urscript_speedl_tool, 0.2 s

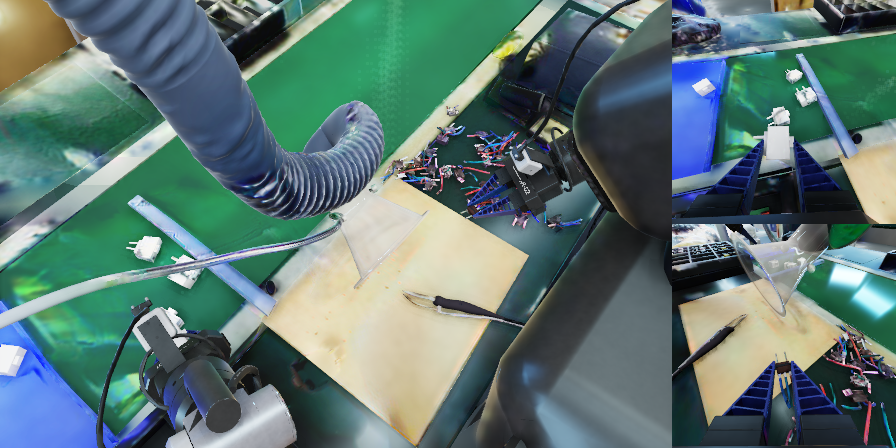R 261 777 502, -84 50 -23, -26 0 97, 24. L -244 736 233, -50 62 61, 77 0 63, 43. Camera 844, 0 86 52, 100 0 0

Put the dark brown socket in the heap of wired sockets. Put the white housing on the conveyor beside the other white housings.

speedl(in_tool([-0.039, 0.119, -0.069, -0.29, -0.02, 0.16]), a=5) # right
rq_move(255) # right
speedl(in_tool([0.050, -0.078, 0.105, 0.16, 0.00, -0.12]), a=5) # left
rq_move(255) # left
